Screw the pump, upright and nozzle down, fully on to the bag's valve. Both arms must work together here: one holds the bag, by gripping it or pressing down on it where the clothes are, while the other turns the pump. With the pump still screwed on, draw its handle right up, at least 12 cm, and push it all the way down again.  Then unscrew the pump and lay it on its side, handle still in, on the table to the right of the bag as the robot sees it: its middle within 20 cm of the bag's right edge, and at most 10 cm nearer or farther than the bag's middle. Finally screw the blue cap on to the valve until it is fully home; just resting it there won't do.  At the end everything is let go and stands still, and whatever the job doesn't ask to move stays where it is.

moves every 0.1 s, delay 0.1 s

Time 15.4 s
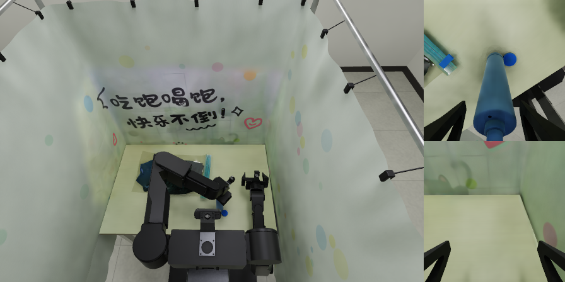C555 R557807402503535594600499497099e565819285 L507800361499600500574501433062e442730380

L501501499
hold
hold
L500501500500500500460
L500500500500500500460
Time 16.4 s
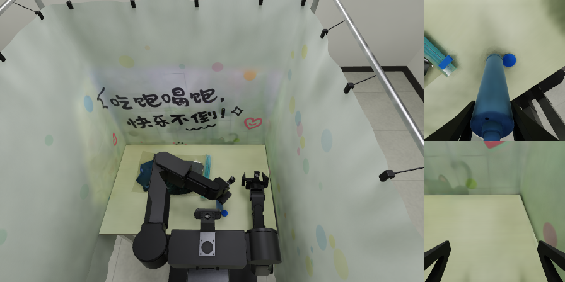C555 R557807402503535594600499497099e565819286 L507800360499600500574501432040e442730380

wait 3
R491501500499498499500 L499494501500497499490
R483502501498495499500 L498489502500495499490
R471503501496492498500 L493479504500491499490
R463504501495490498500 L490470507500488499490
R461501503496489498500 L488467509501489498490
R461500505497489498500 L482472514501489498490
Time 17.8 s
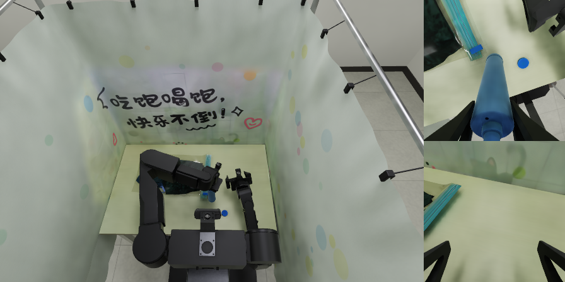C555 R529811402480549585596494526099e563819294 L495787370499600501591501459040e427723377

R459503504496489498500 L465494522500487499490e462490489
R471502503497492498500 L474492521503490499490
R472502504497492498500 L477494518502491499490
R467505503495491498500 L475495520501489499490
R459503504495489498500 L466495526502486499490
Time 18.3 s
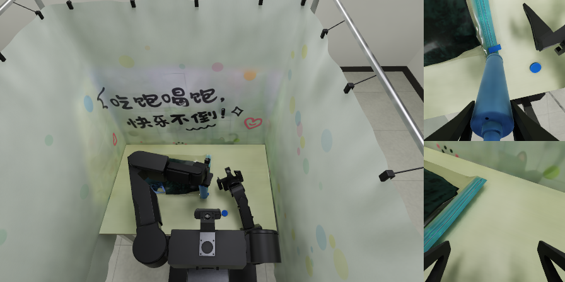C555 R514814403470556577591492541099e560819301 L482786376499600500597501474040e415721374

R469501503497492499500 L473495522502489499490
R470502503497492499500 L476495519502490499490
R466505502495490499500 L473495521501488499490
R458504503495489499500 L467495525502486499490
R470501503497493499500 L472495521502488499490
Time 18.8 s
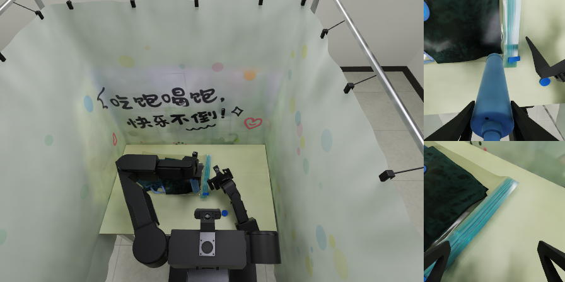C555 R498815404460562567583493556099e556818311 L468787386499600501600501494040e404721369

R470503502496492499500e497493523 L476495519502490499490
R466505501495490498500e497491528 L473495522501489499490
R462504504496488496500 L466494526502486499490
R474504504496492498500 L471494521502488499490
R471506501495492498500 L473494519502490499490
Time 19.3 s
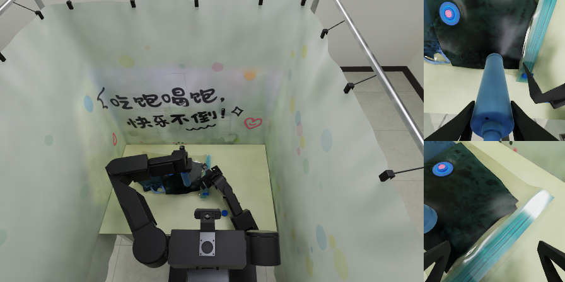C555 R483817405453568557573494568099e552814322 L456787395500600502599500511040e396721364

R466507500495490498500 L472494521502489499490
R460506502495489498500e490486531 L465494525502485499490
R471503502496493498500e496487527 L471494520502488499490
R481509503498493497500 L473494519501489499490e490492491
R482516501496493498500 L472494521501489499490e491492492
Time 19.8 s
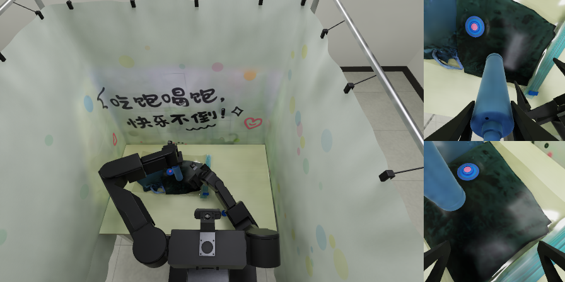C555 R469819405447572545562497578099e548810332 L445787403500600503597499526040e390721360

R480521500495492497500 L464492525502485499490
R482511501496494499500 L469495519502488500490
R490514501498497499500e502492513 L472501517501487499490
R494520500499497499500e507493510 L472505519502485499490
R501520499499497497500 L477505514501488499490
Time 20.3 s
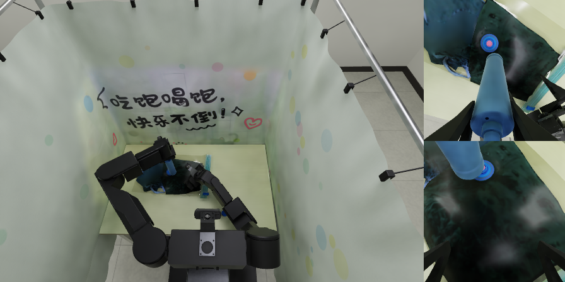C555 R461826404444575536554500584099e547808336 L432787412500600505589498545040e388721359

R508522501498500498500 L484504508500491499490
R507522499 L490503506501492499490
R509526495 L494501504501494499490
R512526495499501497500 L498499501
R512525493498501497500e513501498 L500495502
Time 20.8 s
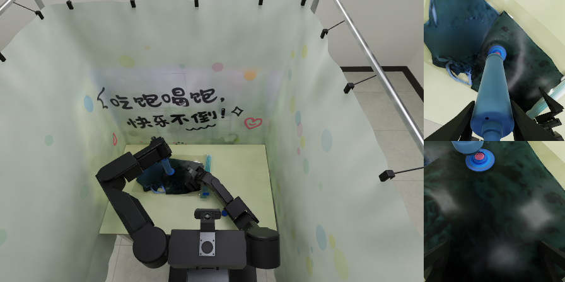C555 R462832405443573537554499584099e549807337 L428791414499600504585499553040e387724358

R512528491497500496500e513500498 L500495502
R514531490497499495500 L499495502
R516534490496500494500 L499495502
R517536489496500493500 L499497501
R518539489495501493500 L499498501
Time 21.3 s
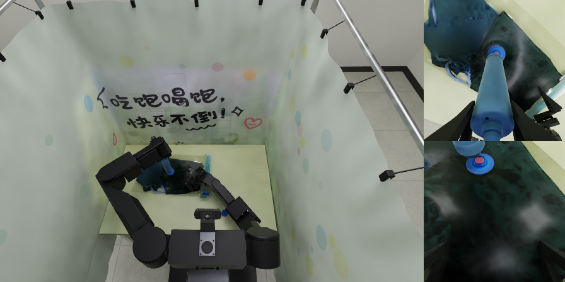C555 R462832406440570539554499584099e551807337 L428790415499600505584498554040e387724358

R519542488495501493500 L500498501
R520544487494501493500
R520545486493501492500
R520545486493501492500
R520545486493501491500
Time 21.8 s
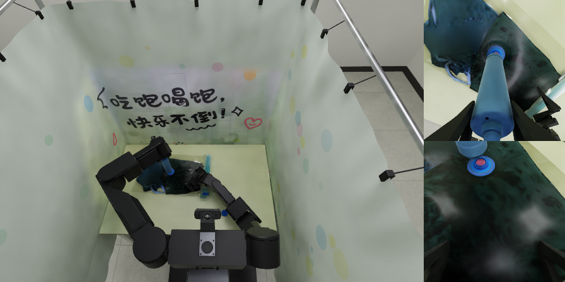C555 R462831406439568540553498585099e552807337 L428790415499600505584498554040e387724358

R520545486493502491500
R520545486493501491500
R520545486492501491500e510503494
R520545486492501491500
R520544486493501491500
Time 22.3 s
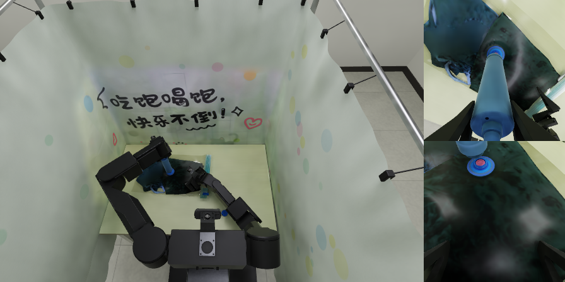C555 R462832406439568540554498584099e552807337 L428790415499600505584498554040e387724358

R520544487493501491500
R520545486493501491500
R520545486493501491500 L501504500
R520545486493501491500 L502507501
R520545486492501491500 L501511502
R520544486492500491500 L499514502
